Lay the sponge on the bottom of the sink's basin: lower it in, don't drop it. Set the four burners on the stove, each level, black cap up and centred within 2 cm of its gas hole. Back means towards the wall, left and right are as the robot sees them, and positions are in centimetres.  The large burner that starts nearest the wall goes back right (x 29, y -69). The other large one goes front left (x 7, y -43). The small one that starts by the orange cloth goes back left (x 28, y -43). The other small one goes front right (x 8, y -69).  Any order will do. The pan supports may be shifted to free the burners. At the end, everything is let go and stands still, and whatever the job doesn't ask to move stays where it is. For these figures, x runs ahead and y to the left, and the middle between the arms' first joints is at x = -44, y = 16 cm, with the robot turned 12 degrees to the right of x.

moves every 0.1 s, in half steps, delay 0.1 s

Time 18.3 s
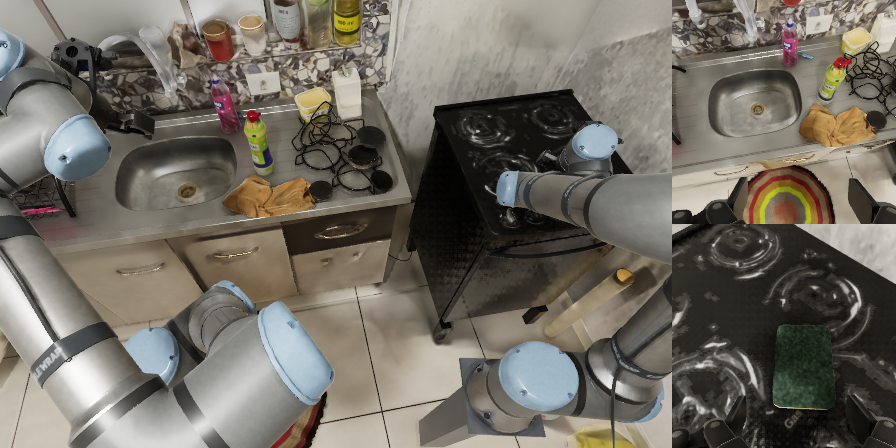C557 R655717431531585543581500442087 L398639395500588547600501497087

R515522495
R508512497
R504506498
R501504498
hold
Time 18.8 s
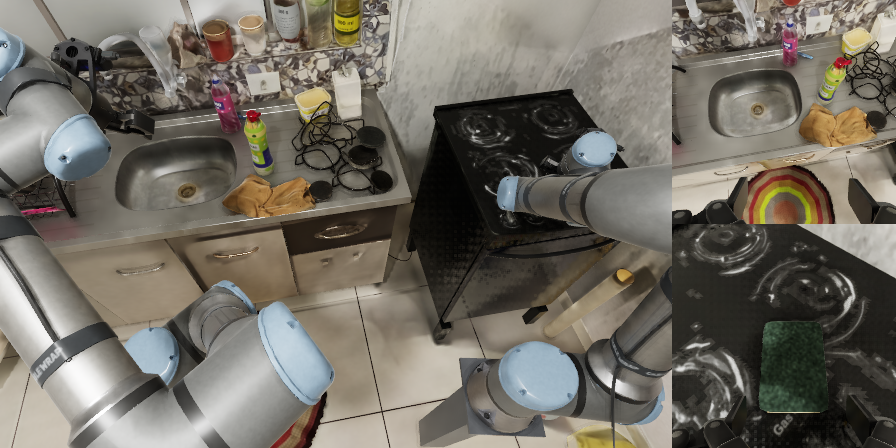C557 R658722430532585542579500439087 L398639395500588547600501497087

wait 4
R503508505
R505518510
R507528514
R510532516500502500500
R511534518
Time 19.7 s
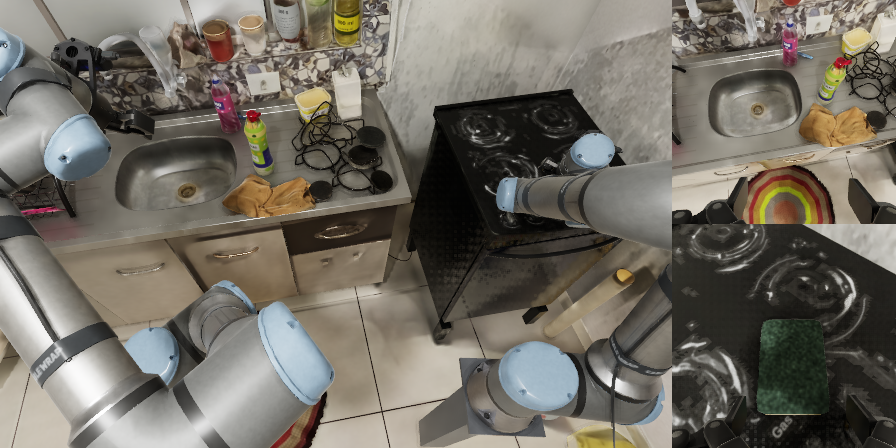C557 R659724431532585542579500439087 L398639395500588547600501497087

R513534519
R513534519
R514532518
R511526515
R509522514
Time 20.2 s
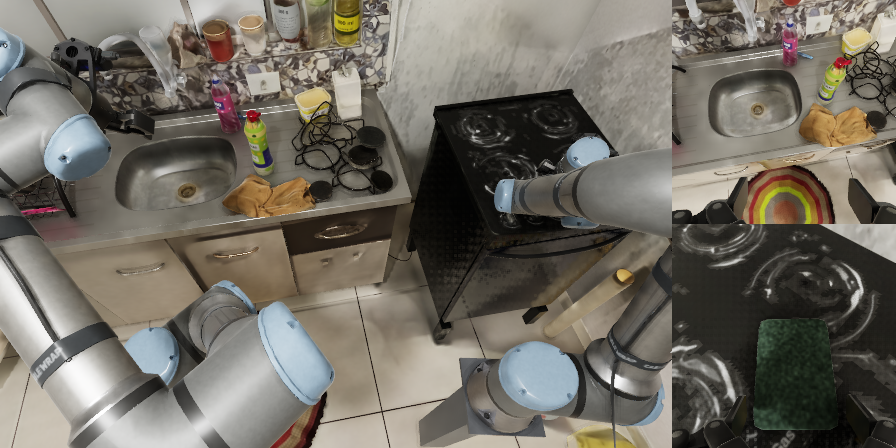C557 R660729433533585541578500438087 L398639395500588547600501497087

R508518512
R506516511
R508516509
R506512508
R505508507
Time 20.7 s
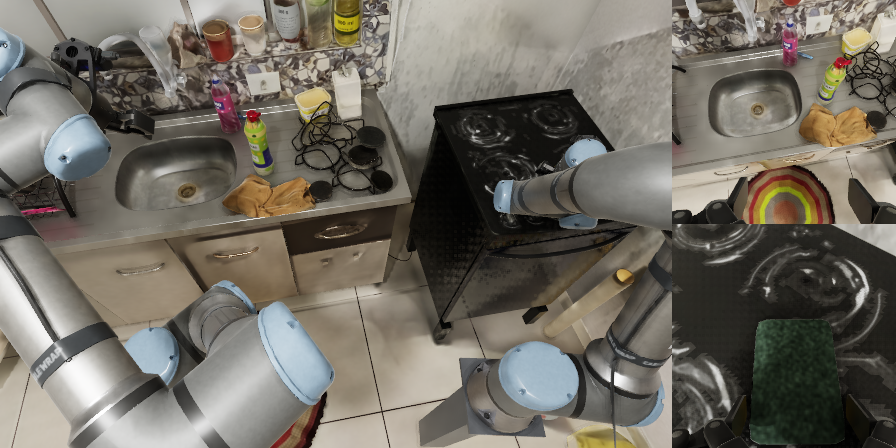C557 R662732435533585541578500438087 L398639395500588547600501497087

R502504504500500500460
R502500504500500500460
R500500503500500500460
hold
R500500500500500500460
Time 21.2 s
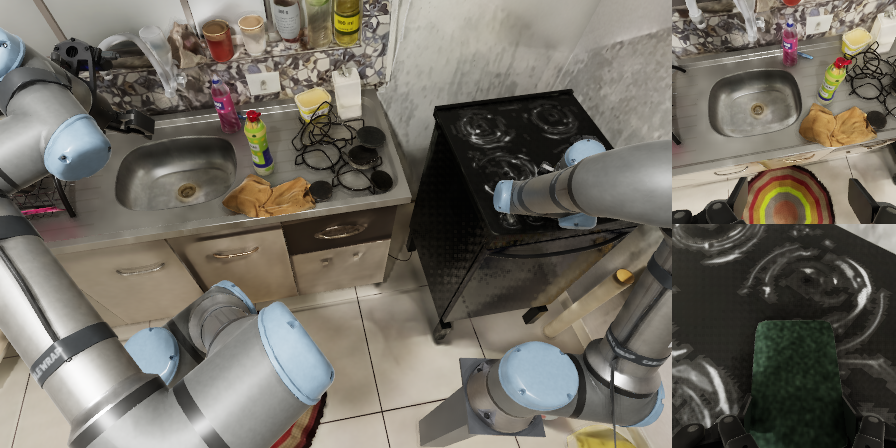C557 R662733435533585541578500438075 L398639395500588547600501497087

R500500500500500500460
R500500500500500500460
R500500500500500500460
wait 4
R500490500
R500480500
R500472500
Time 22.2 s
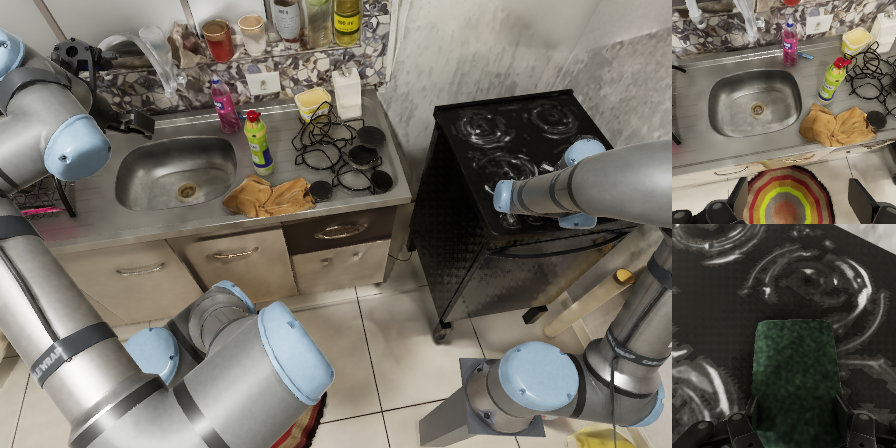C557 R662733435533585541578500438066 L398639395500588547600501497087

R500464500
R500460500
R500458500
R500466500
R500474500
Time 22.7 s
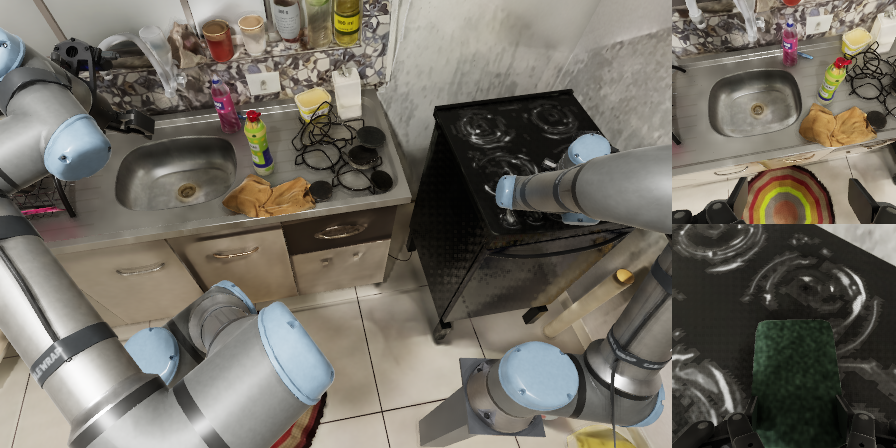C557 R662729435533585541578500438066 L398639395500588547600501497087

R500484500
R502490501
R502492501
R500494503
R499496502
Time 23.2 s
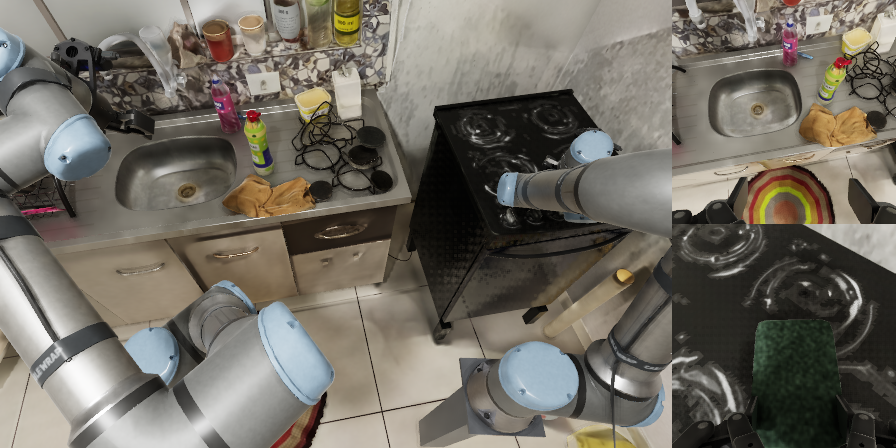C557 R662727435533585541578500438066 L398639395500588547600501497087

R499496502
hold
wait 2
R490502505500496500490
R466502521497484500490
R425500543494468500490
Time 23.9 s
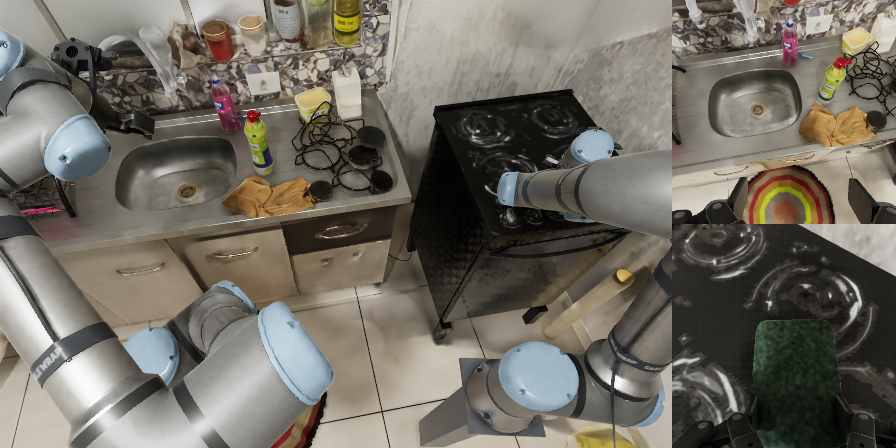C557 R662726436533585542579500438066 L398639395500588547600501497087

R373498569490446502490
R317496589487426502490
R263492603485404502490
R301494581487422502490
R264488580487408502490
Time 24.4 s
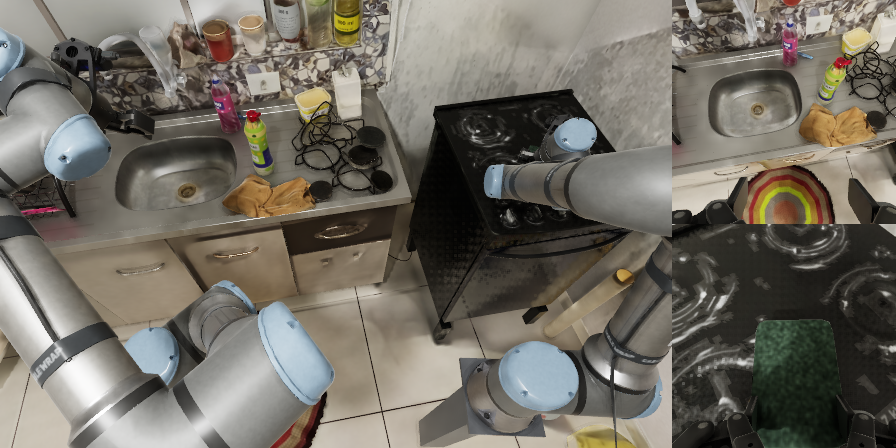C557 R641725446519587545593498464066 L398639395500588547600501497087

R227482574487396502490
R274486557490414502490
R230478550492398501490
R298484530494424500490
R250476520496408502490
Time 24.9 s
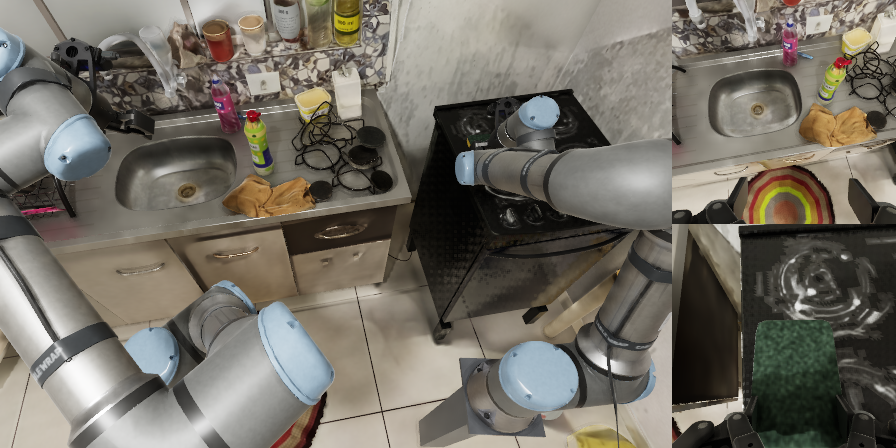C557 R605722457496590544599499511066 L398639395500588547600501497087

R207466506499392504490
R258472500499410504490
R221464483500398506490
R298474482500426506490
R264464465502414507490
